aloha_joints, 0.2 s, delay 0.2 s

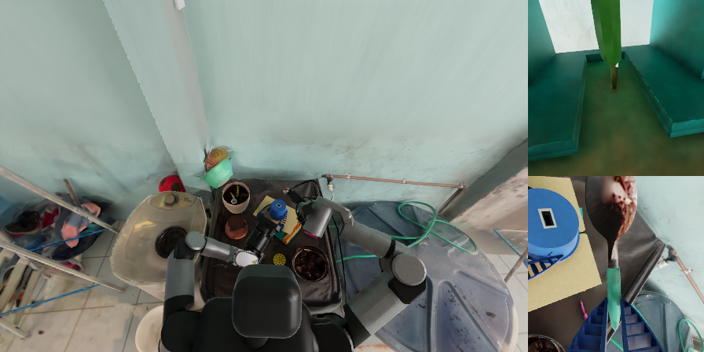R joints -117 -82 83 -114 -84 74 -75, 486 -208 246, 64 0 -77, 59 -65 48, 13. L joints -88 36 -104 -102 -41 73 143, 518 -88 179, 83 -52 19, 52 85 2, 80. Camera -51 -15 1063, 67 0 -75, 2 -100 1
[-1.533, 0.628, -1.819, -1.785, -0.723, 1.273, 2.493, 0.78, -2.048, -1.436, 1.440, -1.992, -1.462, 1.293, -1.308, 0.12]

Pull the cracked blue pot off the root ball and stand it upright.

[-1.533, 0.628, -1.819, -1.785, -0.723, 1.273, 2.493, 0.38, -1.999, -1.428, 1.377, -1.935, -1.571, 1.471, -1.484, 0.00]
